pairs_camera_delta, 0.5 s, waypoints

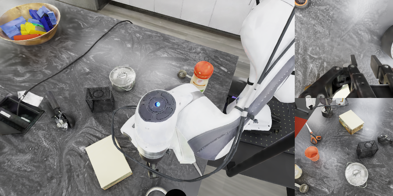R 11 217 624, -2 59 81, 11 80 -59, 30. Camera 737, 0 -54 -84

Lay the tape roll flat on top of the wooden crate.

position x=+19 y=+58 z=-25 rotation rx=+0.6 ry=+2.5 rz=+2.0 grip=+1
